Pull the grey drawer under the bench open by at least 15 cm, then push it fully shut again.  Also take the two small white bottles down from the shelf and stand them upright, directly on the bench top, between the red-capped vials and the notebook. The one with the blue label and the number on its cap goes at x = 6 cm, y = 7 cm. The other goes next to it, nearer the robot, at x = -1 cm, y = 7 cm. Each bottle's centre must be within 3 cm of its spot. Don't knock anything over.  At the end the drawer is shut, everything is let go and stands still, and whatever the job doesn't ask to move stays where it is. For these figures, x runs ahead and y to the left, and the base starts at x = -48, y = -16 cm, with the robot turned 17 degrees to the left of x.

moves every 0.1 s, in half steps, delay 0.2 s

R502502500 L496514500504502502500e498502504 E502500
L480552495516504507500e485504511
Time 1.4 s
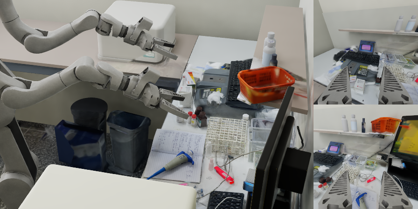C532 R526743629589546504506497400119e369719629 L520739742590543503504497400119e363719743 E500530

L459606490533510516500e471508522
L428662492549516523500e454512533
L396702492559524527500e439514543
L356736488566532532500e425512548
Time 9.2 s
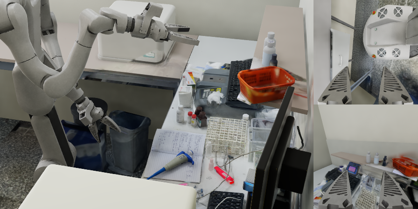C532 R534687671594529519520499402119e405718640 L438860745551586495415552508119e374717790 E500530

B520508491
B520508491
B520508492
B520508492
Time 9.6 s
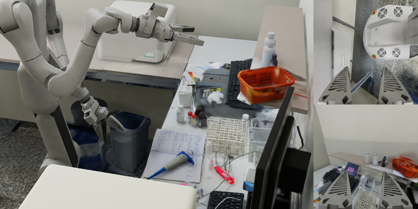C532 R539687670594529517519499402119e409718642 L445860746551586494415552509119e382717792 E500530

B520508491
B520508491
B521508491
B521508491
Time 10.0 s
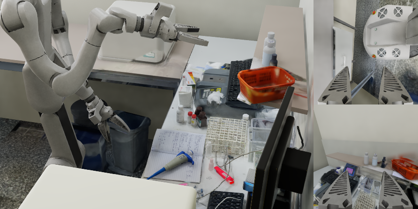C532 R544687669594529516517499401119e413718643 L451860747551586493415552511119e388717794 E500530

B521507492
B521507492
B520508491
B520508491
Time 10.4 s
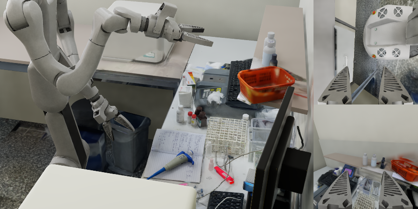C532 R548687668595529514515499401119e417718645 L457860748551586493415552512119e395717796 E500530

B520508491
B520508491
B520508492
B520508492
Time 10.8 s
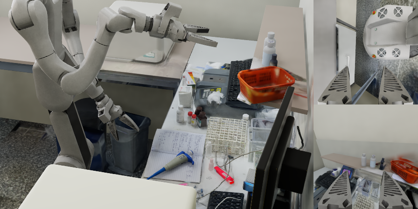C532 R553687667595529512513499401119e421718646 L462860748551586492415552514119e402717798 E500530

B520508492
B520508491
B520508491
B520508491
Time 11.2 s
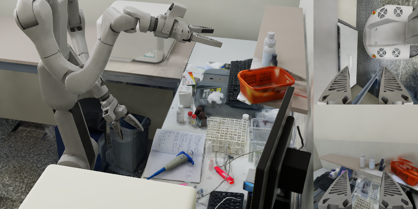C532 R557687666595529511512499401119e425718647 L468860749551586491416552515119e408717799 E500530

B520508491
B521508492
B521508492
B521508492
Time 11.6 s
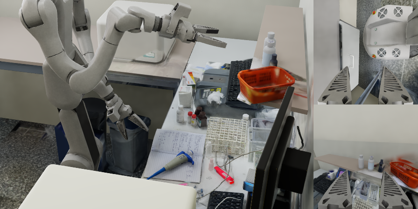C532 R561687665595529509510499400119e429718648 L474860749551586490416552517119e415717801 E500530

B520508491
B520508491
B520508491
B520508491
